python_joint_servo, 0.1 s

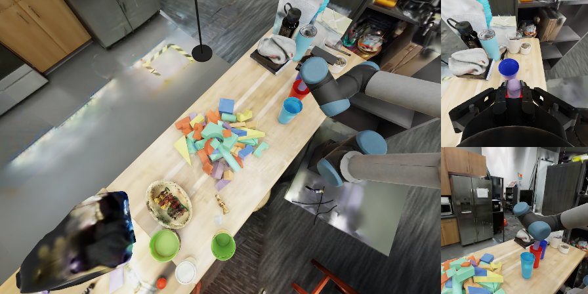R joints -208 -106 137 -137 -128 65, 317 -186 227, -9 -65 -75, -99 14 0, 27. Camera 407 477 917, 14 -26 -95, -88 -47 0
arm.servo_j([-3.622, -1.851, 2.391, -2.387, -2.238, 1.139])
arm.gripper.move(0.027)

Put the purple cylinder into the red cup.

arm.servo_j([-3.620, -1.804, 2.433, -2.477, -2.238, 1.139])
arm.gripper.move(0.000)
